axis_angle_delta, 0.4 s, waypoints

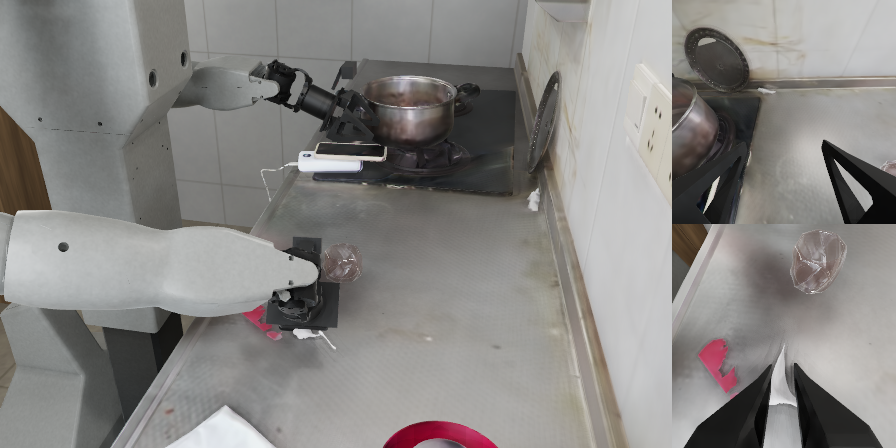R 401 -185 18, -8 64 -76, 99 11 -1, 25. L 439 238 177, 92 -3 -39, -3 -100 -1, 89. Camera 583 -934 619, -16 86 -49, 98 18 0

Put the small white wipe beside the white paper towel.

right position: -0.1 -1.4 4.8; rotation: 0.02 0.00 -1.00 9.5; gripper: 1.9
left gripper: 8.9
